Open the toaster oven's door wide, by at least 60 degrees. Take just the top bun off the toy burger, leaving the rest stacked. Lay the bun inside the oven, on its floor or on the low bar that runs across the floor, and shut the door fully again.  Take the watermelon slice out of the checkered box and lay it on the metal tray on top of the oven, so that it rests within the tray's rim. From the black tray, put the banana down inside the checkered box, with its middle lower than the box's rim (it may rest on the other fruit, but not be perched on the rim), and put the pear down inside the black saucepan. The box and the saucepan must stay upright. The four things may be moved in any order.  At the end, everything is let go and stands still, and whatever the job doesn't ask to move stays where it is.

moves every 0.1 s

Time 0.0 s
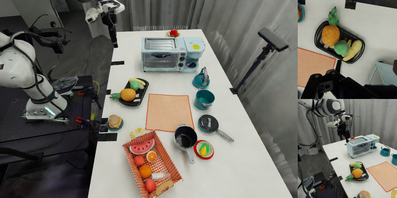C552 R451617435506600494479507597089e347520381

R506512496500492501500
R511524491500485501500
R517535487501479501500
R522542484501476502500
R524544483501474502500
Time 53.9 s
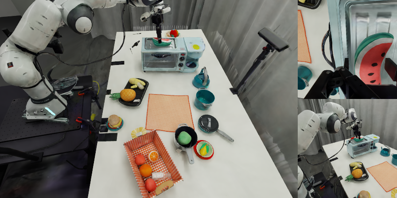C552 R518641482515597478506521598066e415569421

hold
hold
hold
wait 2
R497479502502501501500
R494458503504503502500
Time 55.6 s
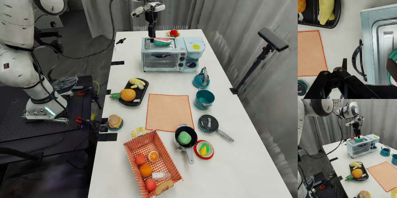C552 R504629464507599485518513597072e403542405

R460504471507505502500
R459506470507505502500
R458509470507505501500
R457512469508505501500
R458519468508505501500
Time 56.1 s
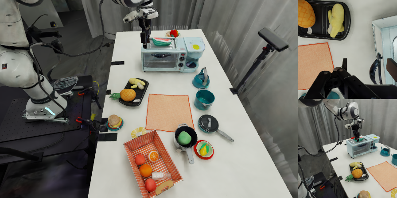C552 R493632453503599489524509597071e394533397

R460525468508505501500
R463527471507504501500
R468533475506503500500
R472537479506503500500
R475541481506502500500
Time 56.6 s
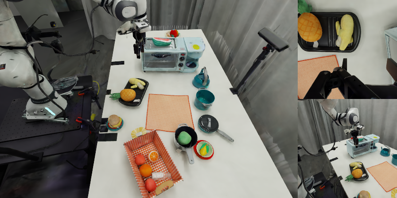C552 R484643443500600493529506595071e389529393

R481531486505502499500
R483531486505501499500
R484533487505501499500
R483537486505502499500
R486533488505501499500
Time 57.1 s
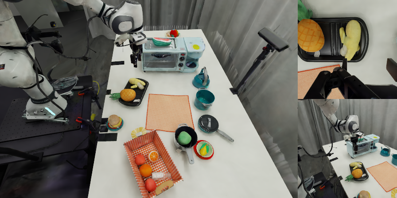C552 R479656438500600495531505595071e389529392

R488531490505501500500
R490528492505501500500
R492525493505501499500
R493522494504501499500
R493519494504501499500
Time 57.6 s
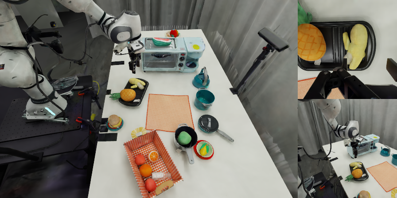C552 R476665435499600496532504595071e392530392

R494516495504501499500
R495514496504501499500
R495513496504501499500
R495512497504501499500
R495512497504501499500
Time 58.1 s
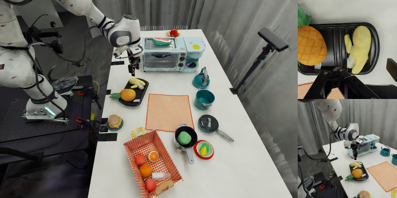C552 R475669433499600497533503594071e393531392

R496510497504500499500
R497508498503500499500
R497505498503500499500
R498504499503500499500
R498503499503500499500
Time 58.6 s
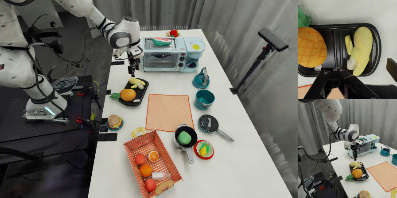C552 R475670433499600497533503594071e394531392

R498503499503500499500
R498503499
R498502499
hold
hold
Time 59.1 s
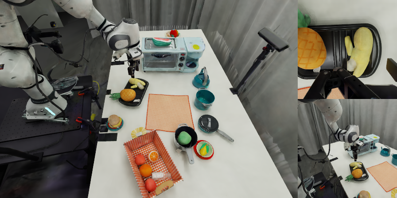C552 R474672433500600500533500594071e394531392

R499498501
R499498501
R499498501
R499498501
R499498501
R499498501
R499498501
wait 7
R499515500500499500500
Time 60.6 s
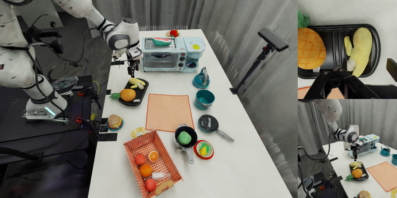C552 R474671433500600500533500595071e394531392

R498527501500497500500
R499536502500496500500
R501533503500496500500
R504533503500496499500
R506529503500497499500
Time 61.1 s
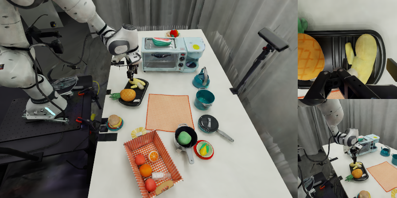C552 R472679433498600501531500595071e397534393

R508526502499497498500
R508524502499497498500
R509522501499497498500
R509520501499498498500
R510518500498498498500
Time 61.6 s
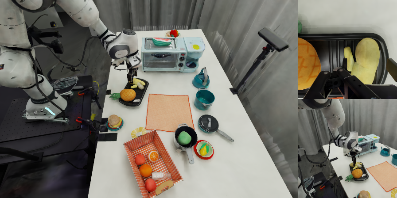C552 R471685434498600502530499595071e401536394

R510515500498498498500
R511515500498498498500
R512516500498498498500
R512514500498498498500
R512513500498498498500
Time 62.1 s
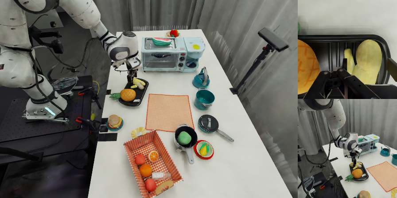C552 R471688434498600502530499595071e402537394

R512511500498499498500
R512509500498499498500
R511509500498499498500
R511508500498499498500
R509508500
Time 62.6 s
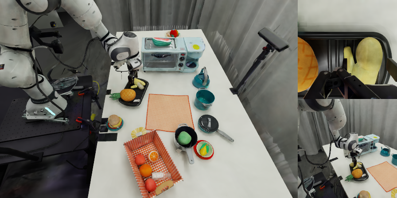C552 R472689433499600501529500596071e404538395

R506506501
R504504501
hold
hold
R499498499
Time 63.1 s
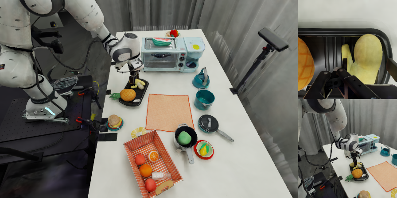C552 R474691434500600500529500596071e405540396

R498498499
R498498499
R498498499
R498498499
R498498499
R498498499
R498498499
R498498499500499500460
R498498499500499500460
R498498499500500500460
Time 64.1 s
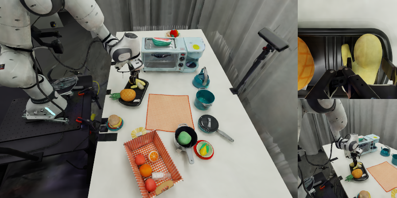C552 R474691434500600500529500596053e405540396

R498498499500500500460
R498499499500500500460
R498500499500500500460
R499500500500500500460
R500500500500500500460
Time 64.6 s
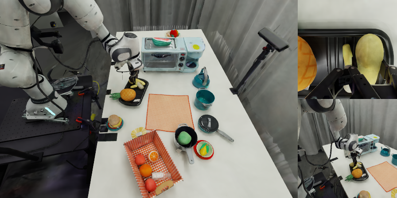C552 R473690433500600500529500596042e404539395

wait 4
R501488500
R501476500
R501455494
R499439488
R498427482
R496421479
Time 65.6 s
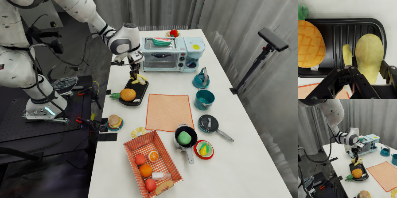C552 R477674430502600499529501596041e396532392

R495425475501497503490
R494432473502495503490
R495447466502491503490
R497459460502488504490
R499475456502485504490
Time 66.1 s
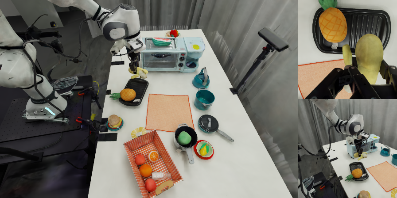C552 R479651417503600498521501598041e381524385

R501487455502483504490
R501494459503484504490
R502499460503483504490
R503500461503482504490
R504500459503482503490
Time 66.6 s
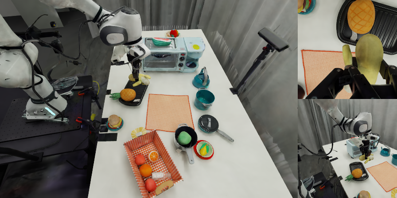C552 R481648399502600498500502600041e379523381

R502499473503487503490
R503500473503487503490
R504500471503485503490
R506500465503483503490
R505500473503487503490
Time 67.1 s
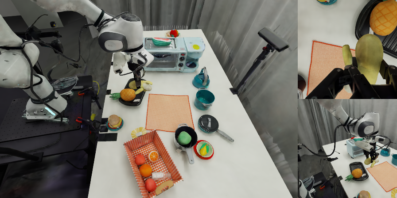C552 R483648385502600497483503598041e379523379

R507501471503487502490
R510501470503485502490
R512502464503483502490
R512502474503487502490
R514503471503487502490
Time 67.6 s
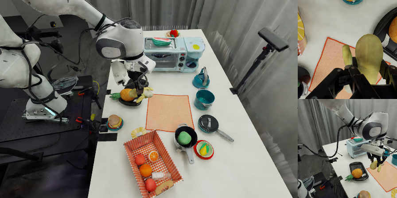C552 R484648371502600497466503594041e380523376

R516504470504485502490
R517504463504483502490
R516504472504488502490
R516504470503487503490
R517504469503485503490
